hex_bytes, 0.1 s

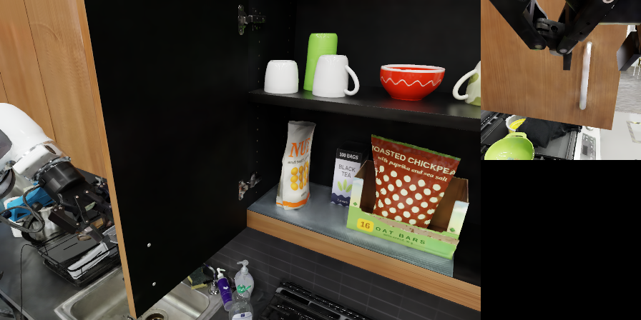R -271 382 562, 70 65 -29, -38 -1 -93, 52. Camera 1034, 0 37 93, 100 0 0

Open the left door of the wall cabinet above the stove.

done
